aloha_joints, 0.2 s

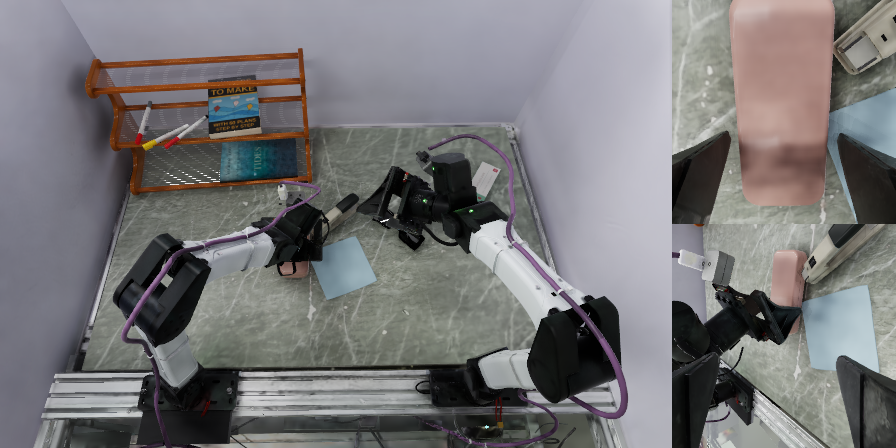R joints 18 80 59 -18 -27 39, 325 -97 206, 52 65 -56, 10 -69 -71, 91. L joints -38 103 59 -17 -21 -32, 324 95 35, 57 -1 -82, -2 -100 0, 91. Camera -135 4 952, 50 -1 -86, -1 -100 1
[-0.669, 1.798, 1.022, -0.297, -0.359, -0.561, 0.99, 0.316, 1.392, 1.031, -0.316, -0.473, 0.689, 1.00]

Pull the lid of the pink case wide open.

[-0.669, 1.798, 1.022, -0.296, -0.359, -0.561, 0.55, 0.316, 1.392, 1.031, -0.316, -0.473, 0.689, 1.00]
